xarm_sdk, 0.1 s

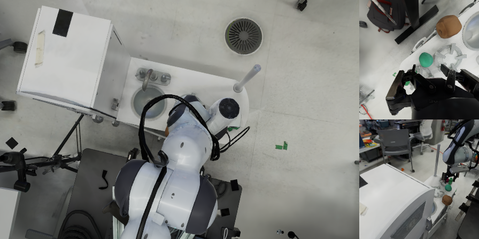R 543 -101 95, -11 7 -99, 54 84 0, 81. Camera 434 -4 1351, 8 2 -100, 28 -96 0
arm.set_servo_cartesian([543.4, -100.6, 94.6, 179.8, -7.5, 147.3])
arm.set_gripper_position(792)

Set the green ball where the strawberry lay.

arm.set_servo_cartesian([543.4, -100.8, 91.5, 180.1, -7.3, 147.4])
arm.set_gripper_position(798)
